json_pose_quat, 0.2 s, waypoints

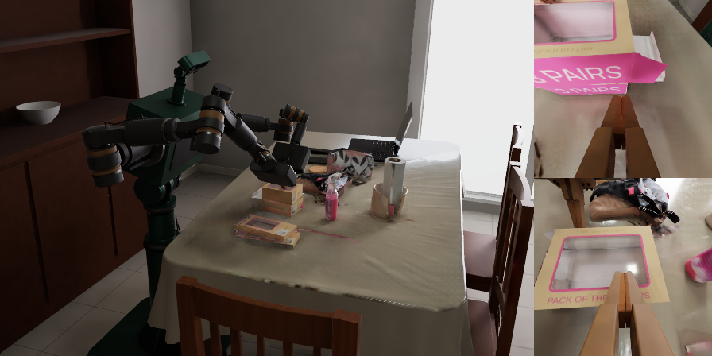R 385 94 109, 12 71 -70, 99 -17 0, 0. L 331 219 78, -12 -69 -71, -98 17 0, 0. Camera 961 -1679 819, -32 88 -34, 94 34 0
{"right": {"position": [0.385, 0.094, 0.109], "rotation": [0.251, -0.704, -0.595, -0.296], "gripper": 0.000}, "left": {"position": [0.331, 0.219, 0.078], "rotation": [0.290, 0.595, -0.709, 0.243], "gripper": 0.000}}

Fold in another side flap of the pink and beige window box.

{"left": {"position": [0.319, 0.221, 0.077], "rotation": [0.289, 0.596, -0.707, 0.248]}}
